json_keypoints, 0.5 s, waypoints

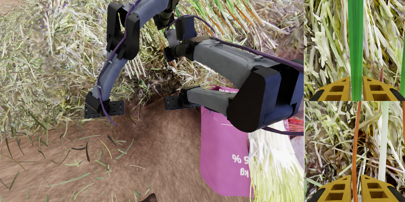R 269 -153 171, 52 18 -83, 32 -95 -1, 7. L 458 -143 167, 44 -5 -89, 23 -96 16, 11. Camera -83 -2 655, 19 -7 -98, -10 -99 5
{"right": {"points": [206.5, -174.8, 271.3, 265.0, -140.4, 171.5, 273.5, -165.7, 171.3]}, "left": {"points": [405.2, -137.7, 273.9, 461.9, -158.0, 169.0, 454.9, -128.6, 164.1]}}

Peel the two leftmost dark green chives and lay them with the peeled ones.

{"right": {"points": [154.7, -205.3, 311.2, 211.9, -178.0, 208.7, 217.8, -199.1, 208.7]}, "left": {"points": [406.2, -137.2, 271.8, 461.8, -156.8, 166.4, 455.7, -130.7, 161.9]}}
